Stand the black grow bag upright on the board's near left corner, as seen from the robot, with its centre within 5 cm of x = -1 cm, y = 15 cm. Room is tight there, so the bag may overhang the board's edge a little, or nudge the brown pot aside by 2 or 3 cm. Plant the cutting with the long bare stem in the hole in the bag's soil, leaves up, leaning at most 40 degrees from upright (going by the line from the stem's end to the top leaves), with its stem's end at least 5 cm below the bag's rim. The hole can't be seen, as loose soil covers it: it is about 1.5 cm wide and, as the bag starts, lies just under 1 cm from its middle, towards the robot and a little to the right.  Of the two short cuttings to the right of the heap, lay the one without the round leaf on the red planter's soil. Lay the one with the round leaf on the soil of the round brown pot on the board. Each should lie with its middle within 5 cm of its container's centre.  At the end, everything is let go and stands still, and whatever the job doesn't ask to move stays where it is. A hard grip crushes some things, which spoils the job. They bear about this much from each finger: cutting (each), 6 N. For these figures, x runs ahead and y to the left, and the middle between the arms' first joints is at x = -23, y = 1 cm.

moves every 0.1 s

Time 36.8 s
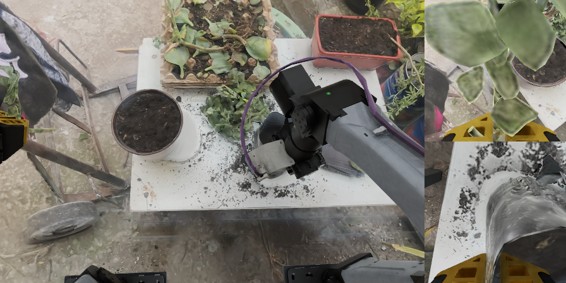C569 R546655295502600499460502592006 L429614299539566565587498450004

R478450492502496500495
R469456489503495501495
R466467483501495500495
R466475480500496500495
R465479483501497500495
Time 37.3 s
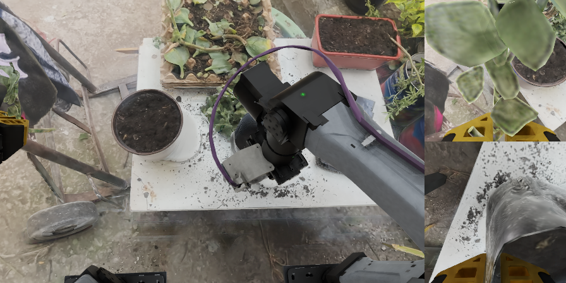C569 R532645290502600499450502587006 L429614299539566565587498450004

R462483485502497501495
R460484487502496502495
R459485488502496502495
R459486489502497502495
R458488488502497503495
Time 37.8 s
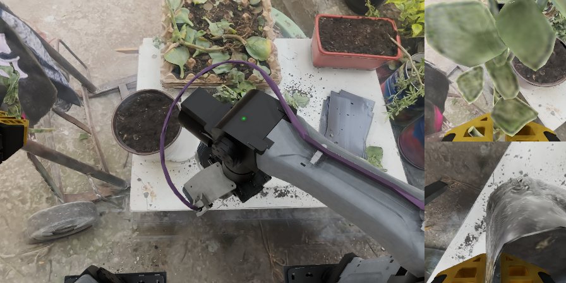C569 R516645282504600499441503581006 L429614299539566565587498450004

R458490487502497503495
R459490487502497503495
R458492488503497504495
R457494488503498504495
R461494491503499504495
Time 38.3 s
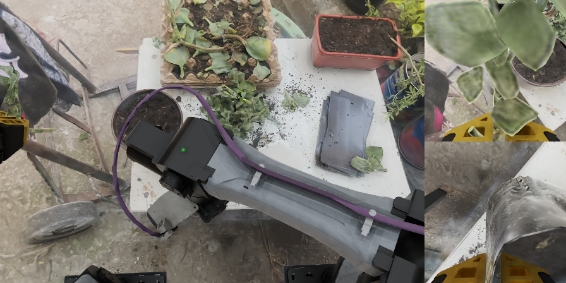C569 R501648274506600499435505576006 L429614299539566565587498450004

R458495494503501505495
R457495496503502506495
R463493499503503506495
R466494504503502506495
R469493508503502506495
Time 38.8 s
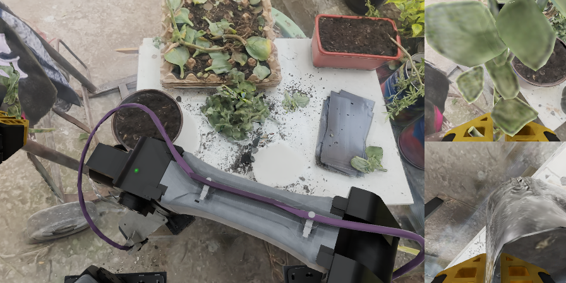C569 R489652271507600499434505575006 L429614299539566565587498450004

R471493510503502506495
R476491508503502506495
R482493506502501506495
R487493506502501506495
R488495506503501506495
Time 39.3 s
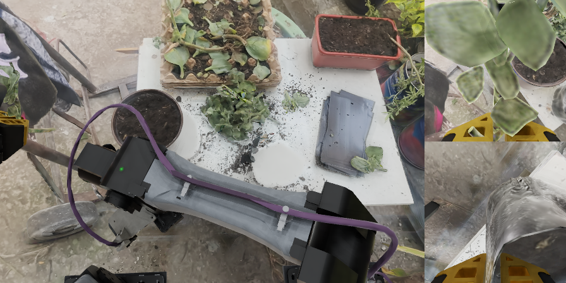C569 R485654272506600500435504576006 L429614299539566565587498450004

R489496506502501506495
R491499505502501505495
R493502504501501504495
R495504504501501503495
R495501504501501503495
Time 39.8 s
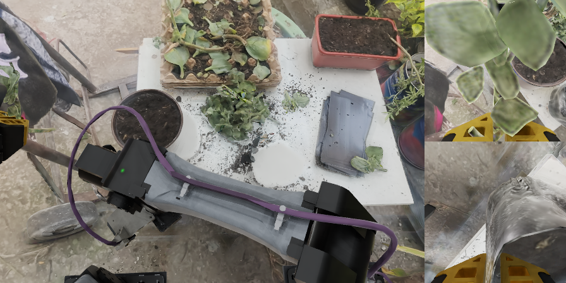C569 R484656273504600500435502576006 L429614299539566565587498450004

R494498504501501503495
R495498504501501503495
R495498503501500503495
R495498503501500503495
R495498503
R496498503
R496498503
R496498503
R496498503501500502529
R496498503501500502529
R497498503501500502522
R500498501
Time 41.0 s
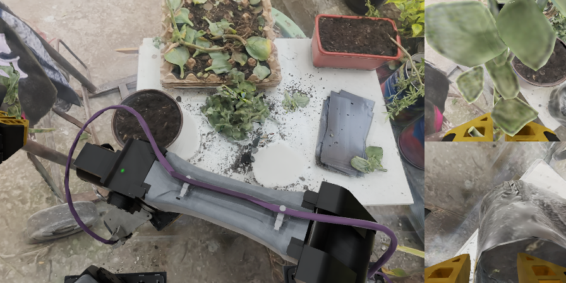C569 R482656273501600502435499576033 L429614299539566565587498450004

R502498500
R503498500
R503490500
R502481500
R503467500500502499500
R503454500500503500500
R510462500501511498505
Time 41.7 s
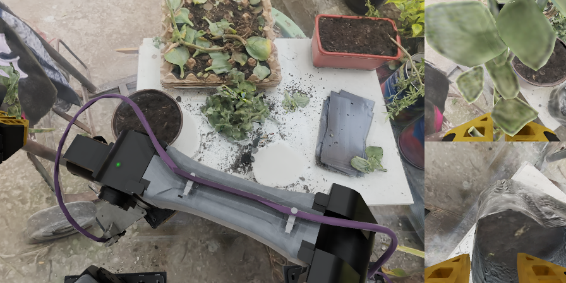C569 R480648274498600503436497577034 L429614299539566565587498450004

R517474499502519497505
R525484500502525496506 L500500499498496500500
R529484502504528498500 L501500499497492500500
R534484504505529499505 L506501497494485499500
R536485507505530499500 L511501497493480499500
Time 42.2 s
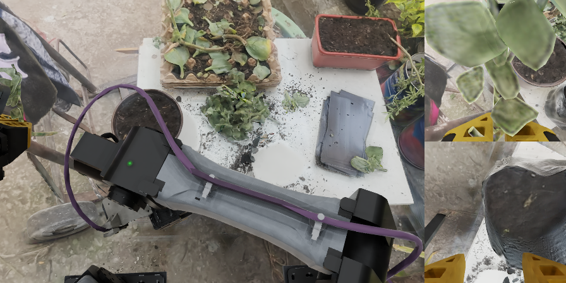C569 R487644274502600505459496591042 L431614297535568565590495457004

R536487510505530500505 L518502495491475498500
R536490511505530500500 L519503494491472498500
R537492511506530501505 L522505493490469498500
R536492512507530502500 L523506493490467498500
R534493512507529503505 L523507493490466498500
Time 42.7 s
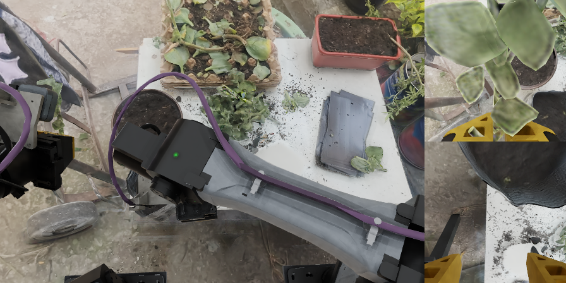C569 R501643277507599508492493599049 L448616292521576562597490480004

R532493513507529503500 L521507493491464498500
R523494511506522503500 L507505498494468499500
R523495511506522503500 L507504498495466500500
R525496511506522503500 L509505497495465501500
R522496510506519502500 L511504497497471501500
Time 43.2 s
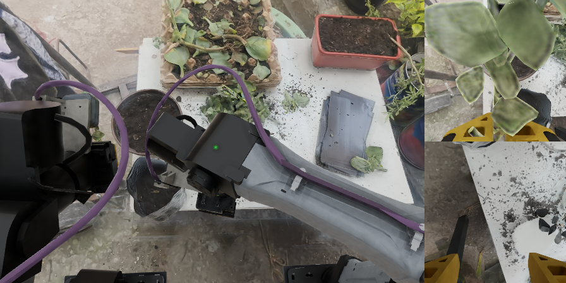C569 R512643280509599510520489597051 L463619288509582557599487503004

R525495511506521502505 L510505494496468501500
R527496512507523503505 L509507493494463501500
R534498513507527502505 L518509492492463501500
R536496514507528502500 L517506494493461502500
R534496514508528502500 L508503496495459502500
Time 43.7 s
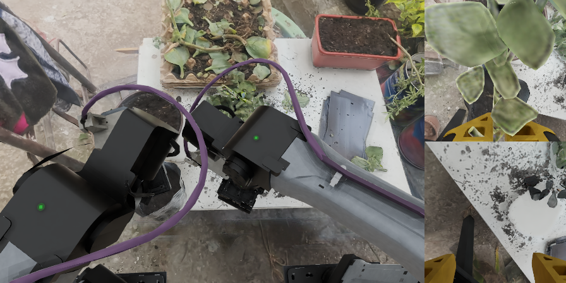C569 R523643284511599511547485587057 L476624283495589544593489534004

R534498513508528502500 L504502496496460502500
R534499512508528502505 L496505498498465502500
R534499513508528502505 L493512500498471503500
R533498513508528501505 L491523501500480504500
R532499513508528501500 L491533502501488505500
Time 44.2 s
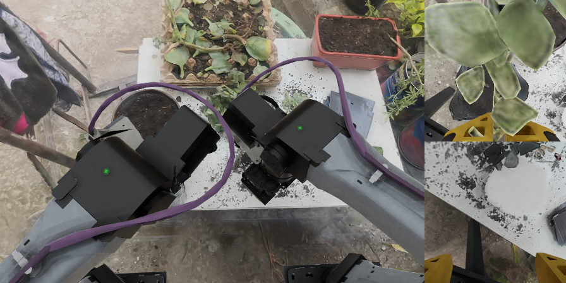C569 R536644287514598512574481565063 L478630281483593533577491563004

R532499512507528501500 L492527503502493506500
R532500512507528501500 L496511508505496504500
R532500512508528500500 L499497512508497502500
R532500511508528500500 L498496511507498503500
R532500511508528499505 L497496509506498504500
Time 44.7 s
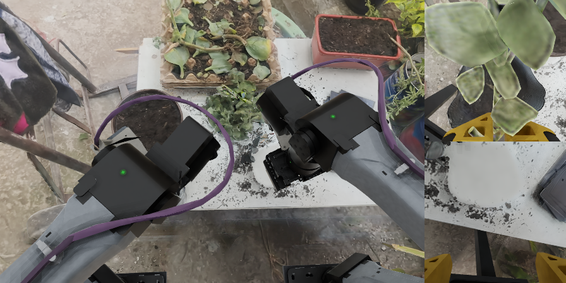C569 R548645291518598511591479535064 L478636280481593532575492566004

R532499511508528499505 L496496508505499504500
R532500511508528499505 L496497506504499504500
R532500511508528499500 L497498505503499503500
R532500511508528499500 L498499503
R531500511509528498500
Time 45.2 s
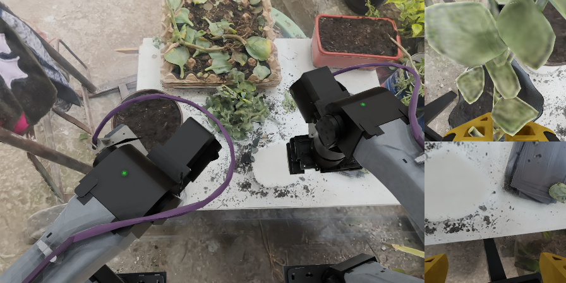C569 R560647295522597509598478501070 L476635282478591535574492567004

R531501510509528498500
R532501510508528497500
R532502510508528497500
R532502511508528497500
R532504510507528497500
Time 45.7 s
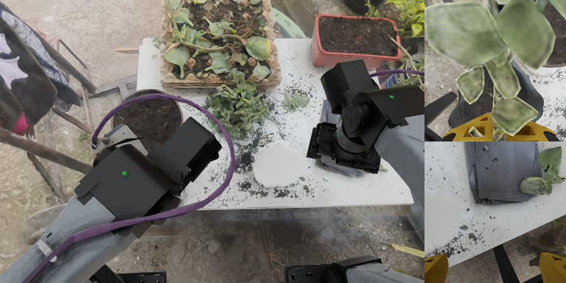C569 R571647298525597508592479466070 L476635282477591536574492567004

R532506510506528496500
R532507510505528496500
R532508510506528495500
R532507511507528495500
R532506511507528495500
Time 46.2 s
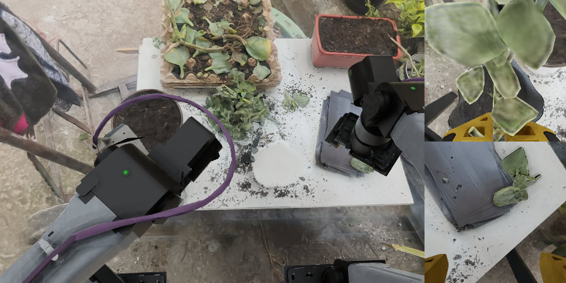C569 R582650300529596504575481436070 L476635282477591535574493567004

R531506511507528495500
R531506511507528495500
R531504512508528494500
R530503513509528494500
R529502514510527493500
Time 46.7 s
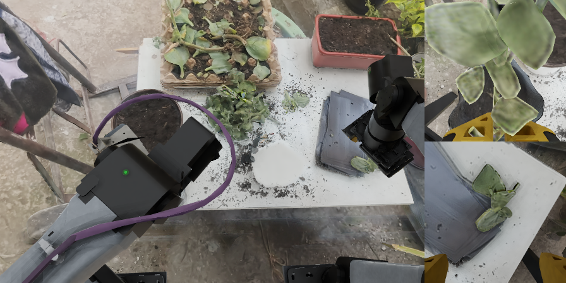C569 R592654302532595499549482415070 L476635282477591535574493567004

R526500514510525493500
R522498514509521493500
R519497513509519493500
R518497512509518494500
R518498511508517494500
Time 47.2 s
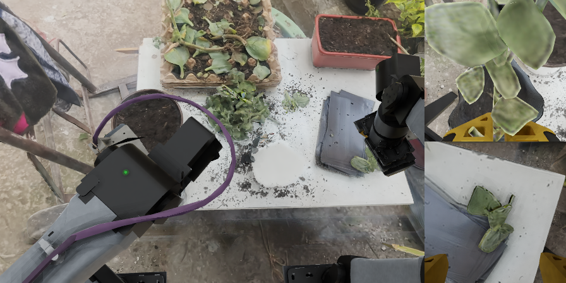C569 R597656304534594498527488405070 L476635282477591535574493567004

R517498510507515494500
R515499509508517493500
R515500509509520493500
R514500508508518493500
R512500506506513494500
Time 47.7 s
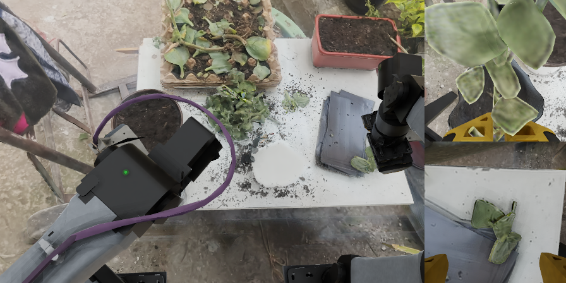C569 R599657306537593499510495401070 L476635282477591535574493567004

R510499504504509495500
R509498503502506495500
R509498502501504496500
R508498501500503496500
R507499502500502497500
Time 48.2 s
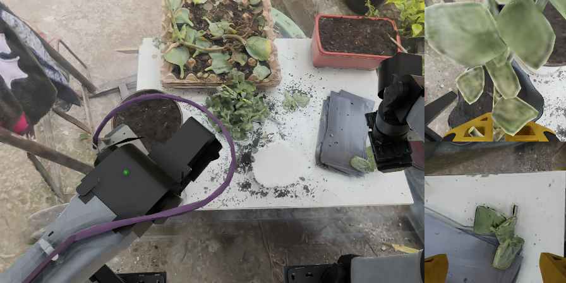C569 R601657306539592499504497400070 L476635282477591535574493567004

R505499502
R503498502
R502497503
R501497503
R500498502
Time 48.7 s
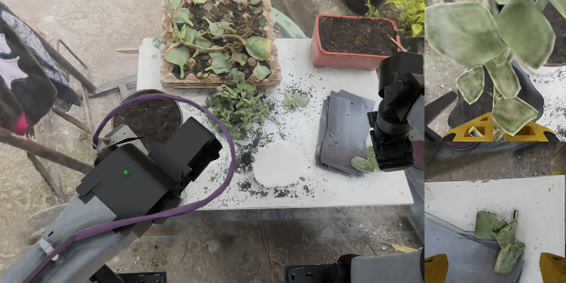C569 R602656306541591499503497400070 L476635282477591535574493567004

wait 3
L500505501
L500511501500501500500
L500520501500502500500
L499525501
L499523502501502499500
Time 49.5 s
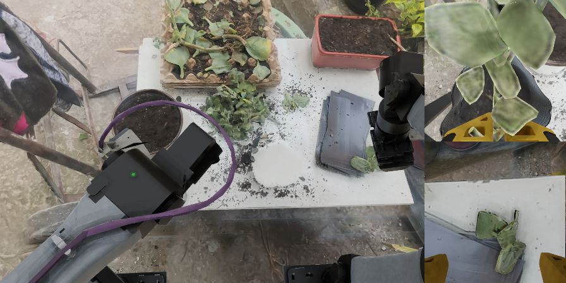C569 R602656307541591499503498400070 L477641282477591535575494566004

L500514503502502498500
L501511503503502498500
L500508503503502498500
L499509501
L498508501
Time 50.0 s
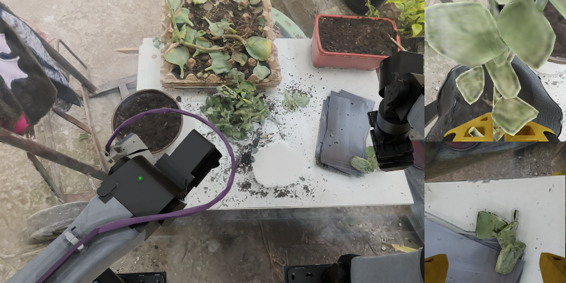C569 R602656307541591499503498400070 L477647283478591535575493565004

L498507501
L498507501
L498507501
L497504500
L497502500
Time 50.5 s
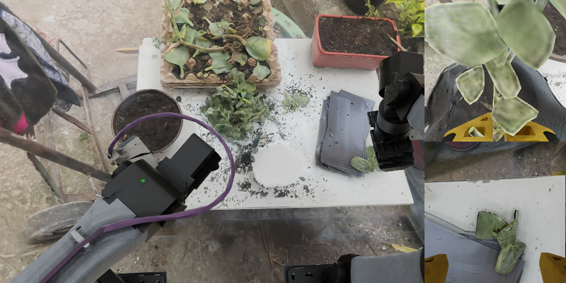C569 R602656307541591499503498400070 L477649283479591536576492565004

L497500500
L496500499
L496500499
L496500499
L496499499
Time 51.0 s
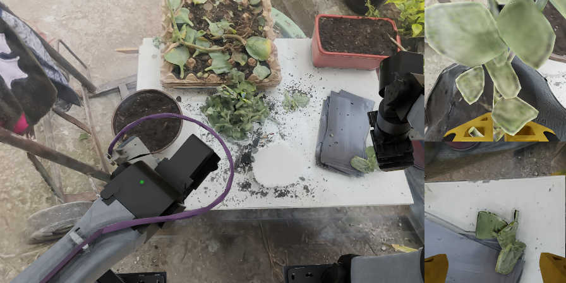C569 R602656307541591499503498400070 L477650283479591537576491564004

L497499499
hold
hold
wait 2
L500502501500501500500
L499503501
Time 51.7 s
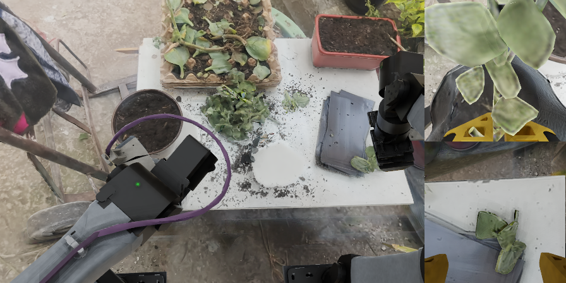C569 R602656307541591499503498400070 L476650283480591537576491564004

L499506502
L499507502501501499500
L500509502
L502509502
L502508502
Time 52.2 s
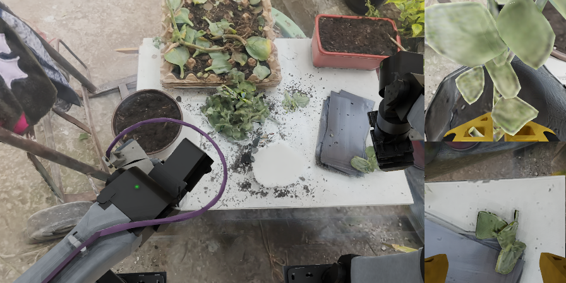C569 R602656307541591499503498400070 L476653283480591537577491563004

L502508502
L502509502
L502509501
L502507501
L502505501
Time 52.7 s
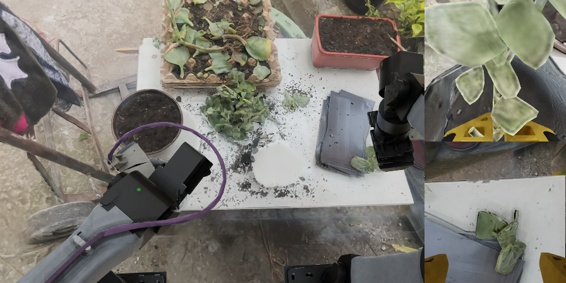C569 R602656307541591499503498400070 L476656283481591538577490563004

L502503501
L502502501
L501502501
L501502501
L501502500
L501502500
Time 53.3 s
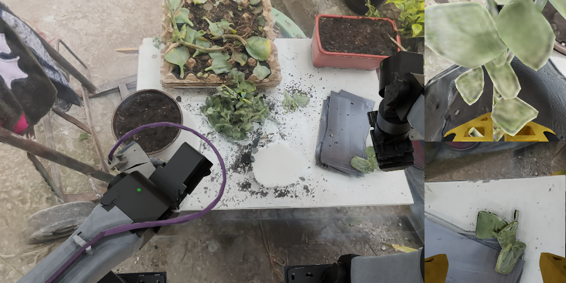C569 R602656307541591499503498400070 L476656283481590538577489563004

L501502500
hold
hold
hold
hold
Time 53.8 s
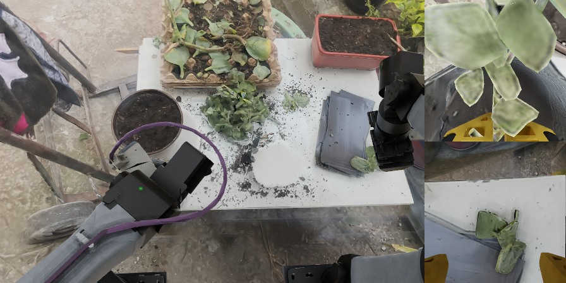C569 R602656307541591499503498400070 L476657283481590538577490563004

hold
L499500499500500500509
L499500499500500500509
L499500500500500500506
hold
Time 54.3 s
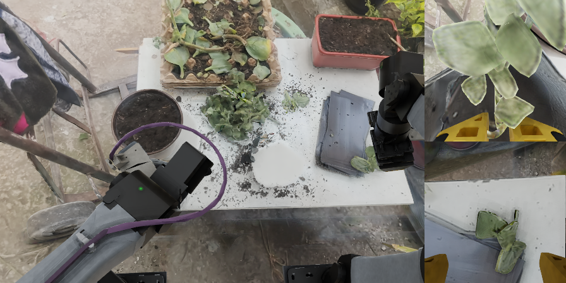C569 R602656307541591499503498400070 L476657283481590538577490563012

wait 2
R502510499 L500495499
R505519498 L500490499
R508533497 L502479498
R511541499501501499500 L503469496
R510536503 L503468496
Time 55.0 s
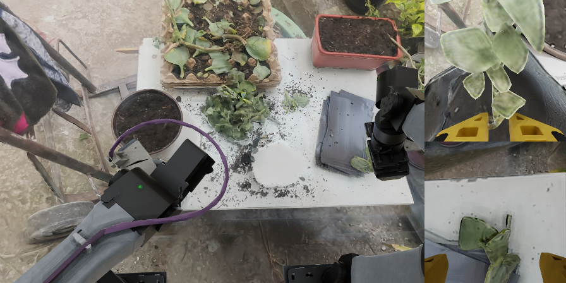C569 R604666303540591495502494400070 L477653283481590538577490563012

R508531508503500499500 L501461492502501501505
R507526511504499499500 L498456487503501503505
R506519510504499499500 L497462489503501503500
R504513507503499499500 L482464494504501504512
R503506506 L466467499505502507512
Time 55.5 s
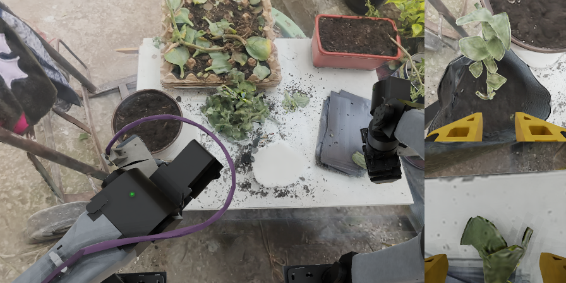C569 R605673304541591497502496400070 L478643281482590541579488560025

R502504505 L458463502506504508506
R501504503 L467467504506505508500
R501504502 L468469504505507508508
R501504501 L465471505504508508508
R501503500 L457468506505508508505
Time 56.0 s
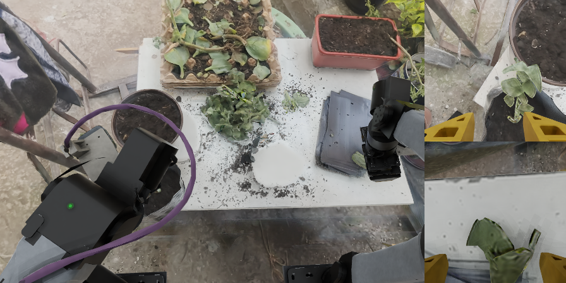C569 R606673305541591499502498400070 L463635283477586546580491559035

R501502500 L470471505505508506500
L474472506505511505508
L473473507504512505508
L465470510506510504505
L478470512508511503500
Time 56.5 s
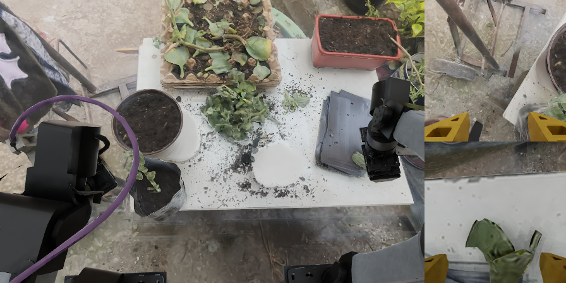C569 R606674305541591499502498400070 L447629282471585545582497558043

L481468516510514503500
L479468517510515503500
L472466518512512504500
L478465518513513504500
L485467520513515505500
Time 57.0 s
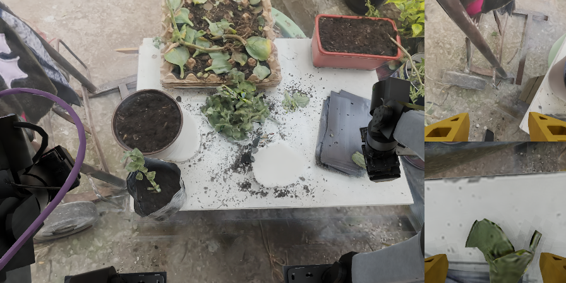C569 R606674305541591499502498400070 L435625282472583548585498553043

L488468519514515506500
L489470519513513506500
L490471518513512506500
L492471518513511506500
L492471517513509506500
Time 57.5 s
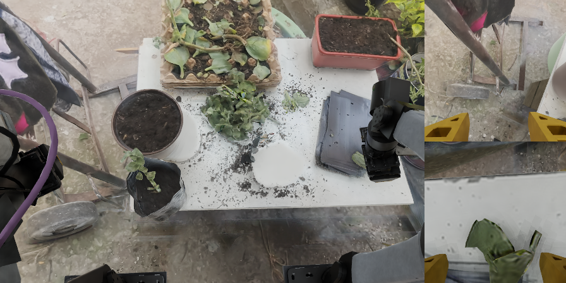C569 R606674305541591499502498400070 L430623284474581553589498545043

L492472517512508506500
L491472516512508506500
L491472516512507506500
L493473515511506505500
L496474515511506505500
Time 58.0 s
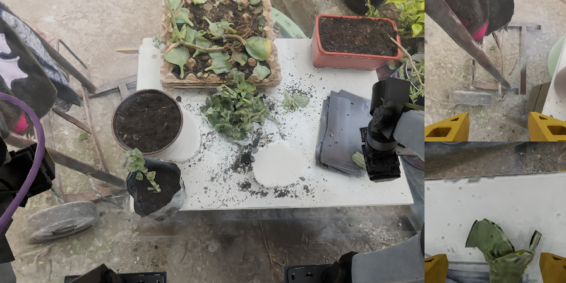C569 R606674305541591499502498400070 L428622284475578557591499541043

L497475514510505504500
L497476514510504504500
L497476513510503504500
L497476513510503504500
L497479511508502503500
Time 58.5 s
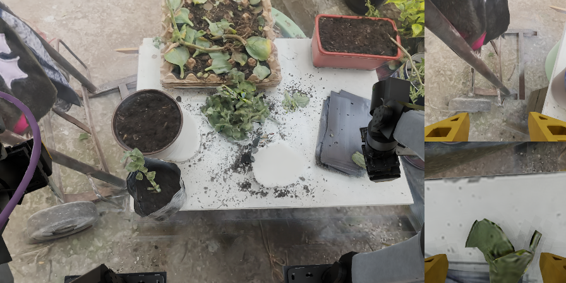C569 R606674305541591499502498400070 L427618287475575561592499539043

L498486508506502502500
L499494504503501501500
hold
hold
L501502499
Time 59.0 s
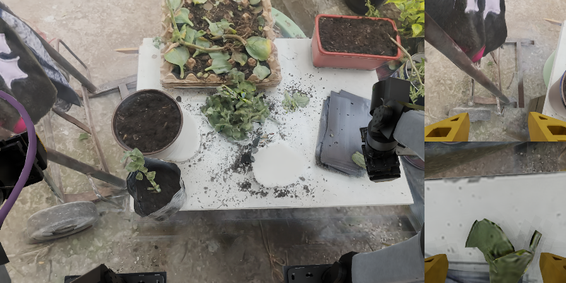C569 R606674305541591499502498400070 L427615288475572565593499538043

L501503499
L501502499
L500502499
L501502499
L500502499
L500502499
L500502498
L500502499
L500502499
L500502499
L500502499
L500502499
L500502499
L500502499
R499500498 L500502499
R498500496 L501502499
R497500494 L500502499
R496500491 L500502499
R496500490 L500502499
R495500487 L500502499
R495499485
R495497487
R497495488
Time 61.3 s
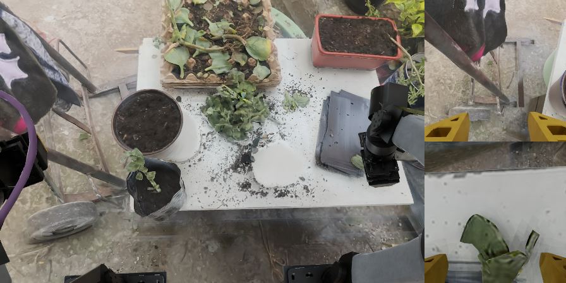C569 R605675302541591497502496400070 L427616288475572565593499538043

R498496488
R498497487
R499497487
R501497488
R501497489
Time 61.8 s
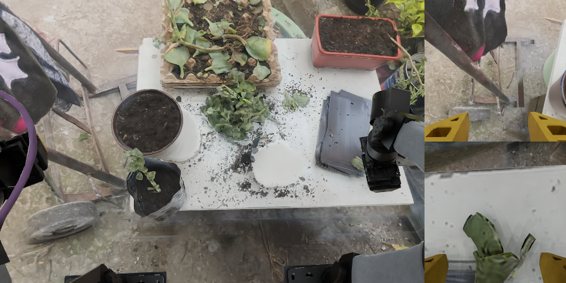C569 R605674299541591497501496400070 L427616288475572565593499538043

R501497488
R501497489
R500497490
R500497491
R500498490
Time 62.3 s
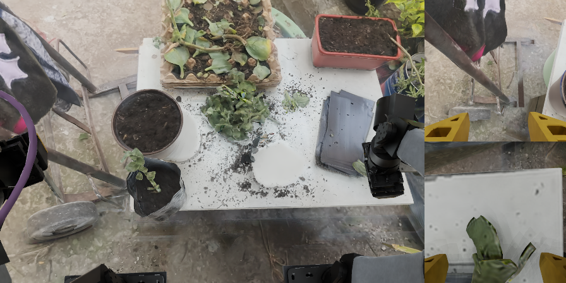C569 R606674295541591496501495400070 L427616288475572565593499538043

R501498491
R501498491503499500500
R501498492503499500500
R500498493503499500500
R500498493504499500500
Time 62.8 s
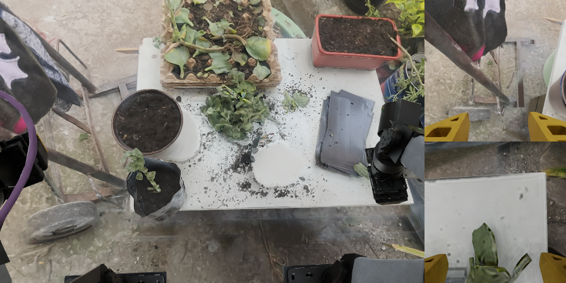C569 R607674292541591495501494400070 L427616288475572565593499538043

R500499492504498500500
R500499492504498500500
R500499493504498500500
R500499495504499500500
R499499495504499500500
